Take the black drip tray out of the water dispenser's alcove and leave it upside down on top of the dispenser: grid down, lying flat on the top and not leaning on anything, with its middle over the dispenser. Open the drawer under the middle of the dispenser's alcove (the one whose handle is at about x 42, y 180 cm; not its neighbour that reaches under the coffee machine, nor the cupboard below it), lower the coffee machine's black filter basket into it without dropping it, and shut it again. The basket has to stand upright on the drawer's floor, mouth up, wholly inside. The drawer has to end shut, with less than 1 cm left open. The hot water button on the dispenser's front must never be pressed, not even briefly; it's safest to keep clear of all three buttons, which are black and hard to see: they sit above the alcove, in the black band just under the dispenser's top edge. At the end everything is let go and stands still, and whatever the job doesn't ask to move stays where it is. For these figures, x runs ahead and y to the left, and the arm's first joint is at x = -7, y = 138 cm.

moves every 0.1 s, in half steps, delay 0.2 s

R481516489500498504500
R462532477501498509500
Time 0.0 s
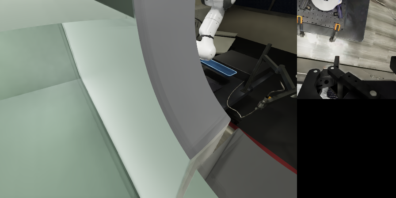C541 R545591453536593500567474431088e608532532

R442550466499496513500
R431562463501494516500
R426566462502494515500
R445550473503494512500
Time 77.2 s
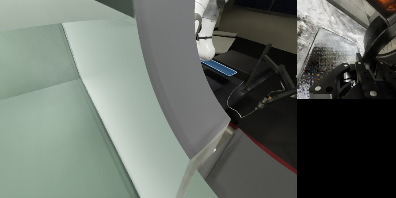C541 R500648421481592464591503459018e586525505

R553508423
R554510425
R561512418
R551510432
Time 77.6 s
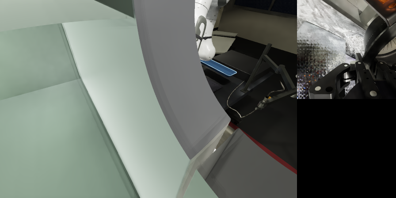C541 R507649412482591464591502459018e585525502

R555512429499504498490
R556512428
R564514421501506497490
R551512434501506497490
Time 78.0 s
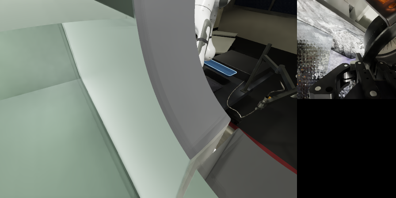C541 R514651403482591463591501459018e584525499

R549512435501508497490
R550512433501510497490
R557514426501510497490
R548512438498508497490
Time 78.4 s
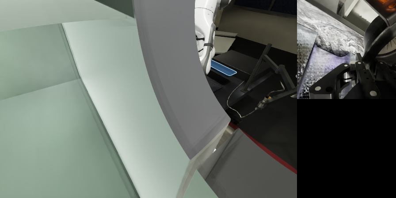C541 R523652393481591464590502457018e582526495

R549512435498508497490
R550514433498510497490
R559514425500510496490
R547512437500510496490
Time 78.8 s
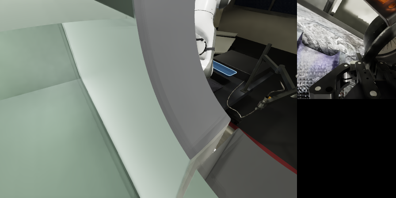C541 R531654385480591464589502455018e579527491

R546516435501510494490
R547518432502512496490
R556522424503512498490
R547518437502510499490
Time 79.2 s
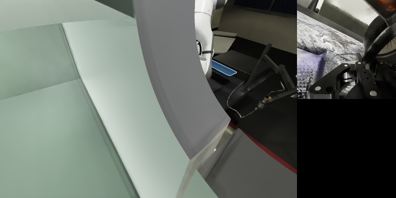C541 R539656376480591464588501453018e573528487

R542534440502510499490
R536548441503510501490
R538560440503510501490
R529578448503508501490
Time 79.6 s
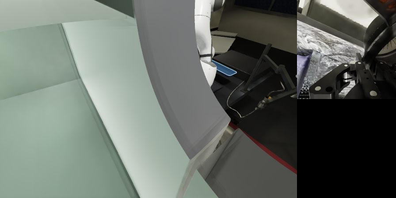C541 R547660368480591464587500450018e567531481

R516592459501506502490
R504600469501506502490
R495604477501506502490
R494604480
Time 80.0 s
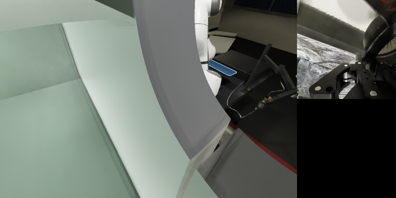C541 R552670363479592465586500449018e561537472

R496588479
R500586478
R502586477e491558434
R502564477e500544448
